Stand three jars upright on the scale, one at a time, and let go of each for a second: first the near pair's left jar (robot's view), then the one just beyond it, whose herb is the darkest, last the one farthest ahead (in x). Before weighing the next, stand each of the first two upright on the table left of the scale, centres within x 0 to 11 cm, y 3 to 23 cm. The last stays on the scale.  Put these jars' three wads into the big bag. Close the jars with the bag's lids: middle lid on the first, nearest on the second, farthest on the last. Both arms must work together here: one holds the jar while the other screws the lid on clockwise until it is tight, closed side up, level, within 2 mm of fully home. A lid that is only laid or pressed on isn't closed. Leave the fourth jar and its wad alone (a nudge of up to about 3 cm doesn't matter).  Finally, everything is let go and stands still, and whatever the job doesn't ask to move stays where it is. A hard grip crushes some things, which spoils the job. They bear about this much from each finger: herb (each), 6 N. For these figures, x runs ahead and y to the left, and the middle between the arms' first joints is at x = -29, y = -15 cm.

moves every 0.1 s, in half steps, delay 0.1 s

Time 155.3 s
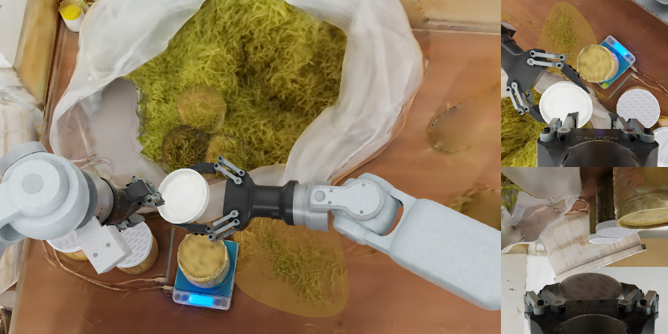C573 R473757313402520509490500400087e618712259 L467752306526595518423531444050e370674248

R500500500411518508500 L491482488494484508540
R499502496401518509500e497492503 L492484484490478511530
R499502498401520509500e497490505 L491486482487474512517
R500506500401520509500 L492490484488476511505
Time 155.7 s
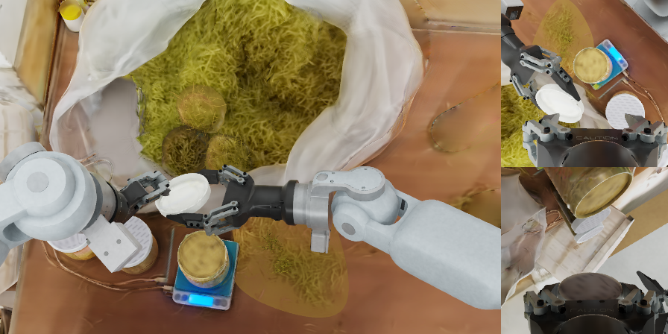C573 R473757313402519510481442421087e618712259 L466748302518597514430523432098e373669249

R499506498399520510500 L493492487490476509500e534446497
R500506500401520509500 L495494487490478509500e537442492
R500502500401520509500 L491496490490478511500
R500504500401520509500 L491498488490480511500
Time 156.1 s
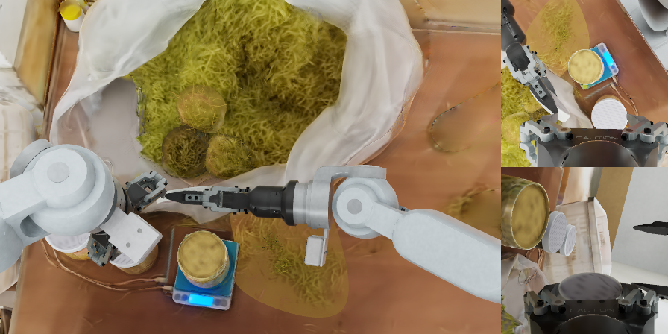C573 R473757313402519510480403487087e617711259 L465747299509599509442512420101e380659249

R500506500401518509500 L493496487490480509500
R500506500401518509500 L493496487490478509500e546444486
R502506499401520507500 L493496487490478509500e555436480
R501508498401520507500 L491498498496488507500
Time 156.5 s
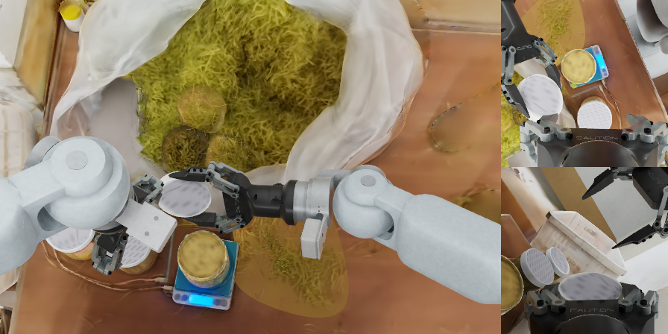C573 R473757313402519510491421561087e617709260 L464746295502600502454502411101e386652248

R499508496401518507500 L495500503
R498508494401518509500 L497500503e524472481
R499506498401520509500 Le531464475
R521516478443508504500 L495502503
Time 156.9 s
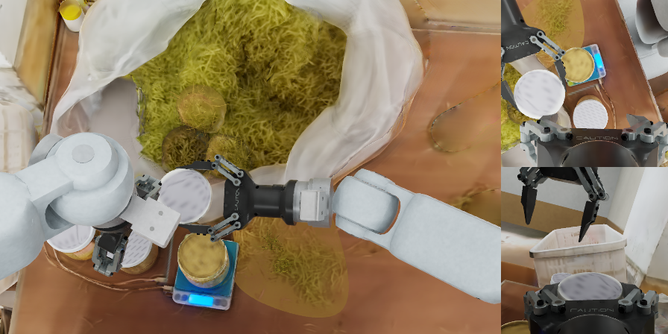C573 R473757313402519511508485599087e617707260 L463745295501600500457501410101e391646245

R543522458485496500500 L497502503
R547526457 Le528472480
R542528454 Le535464474
R539528453499496498500 L497500503
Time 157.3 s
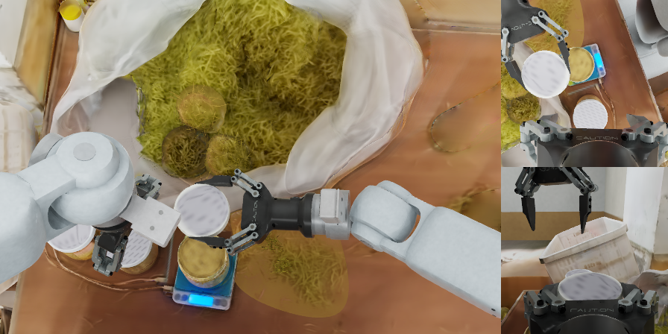C573 R481761307402520508509500600087e621708254 L463746295500600500457500410101e394643243

R535526458
R522516474
R517518477 Le530474480
R517518477 Le532474479
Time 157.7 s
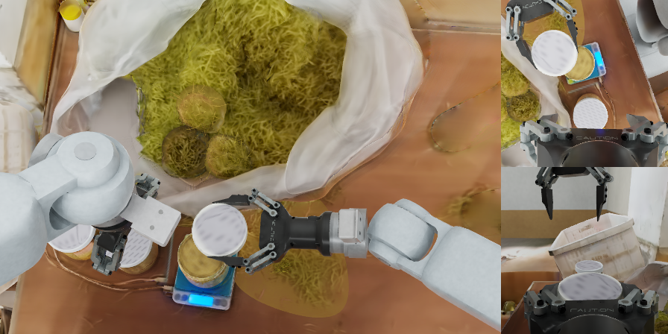C573 R487764301403521507507499600087e625709247 L463746295500600500457500410101e396641242

R515518480
R512514482
R509512485
R507512486
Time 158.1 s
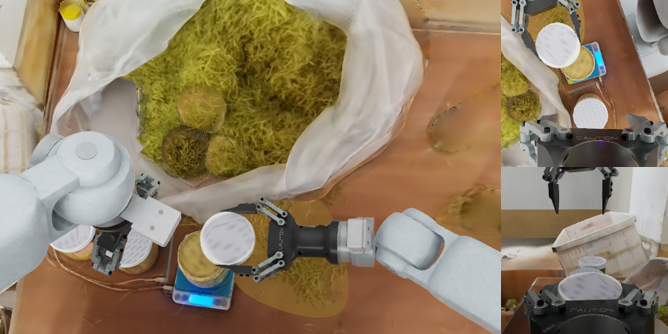C573 R490767298403521507507499600087e626710244 L463746295500600500457500410101e399638240

R507510486 Le521484486
R507510488 Le520484489
R507510488
R505510488
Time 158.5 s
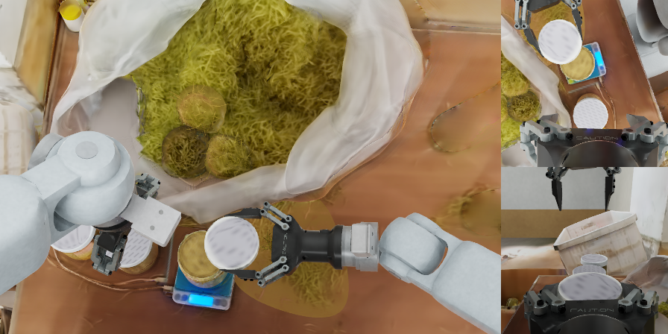C573 R491768296402521507507499600087e627710242 L463746295500600500457500410101e401637238

R502506491
R498504494
R498502494
R498502494
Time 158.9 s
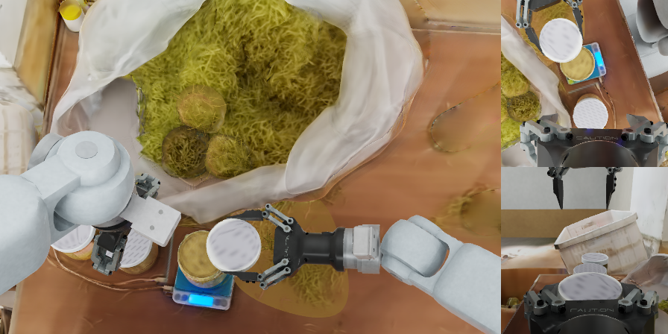C573 R492769296403521507507500600087e627710241 L463746295500600500457500410101e401636238

R499502496
hold
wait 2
R476508496
R453514494501498502500
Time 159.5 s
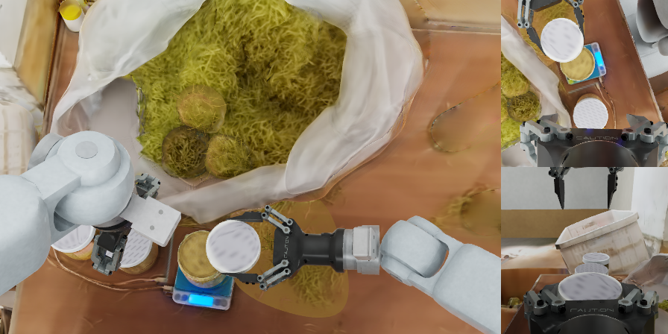C573 R491770295403521507507500600087e627711242 L463746295500600500457500410101e402636238

R462508489
R470506495
R469506500
R466506494
